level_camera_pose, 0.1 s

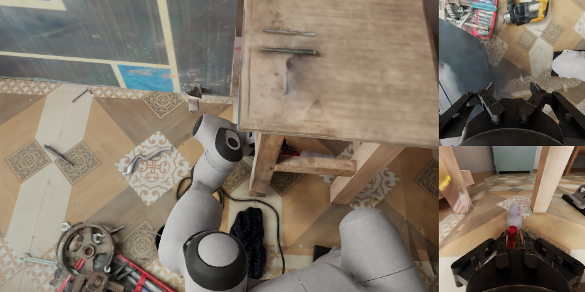R 226 1031 411, 88 47 -10, -11 0 -99, 32. L -129 731 -424, -4 100 -1, 96 3 -27, 85. Camera 1057, 0 92 40, 100 0 0
R556758353588547490489500401032 L468683144496600499596503473085

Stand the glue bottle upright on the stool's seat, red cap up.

R557757353588546490489500401032
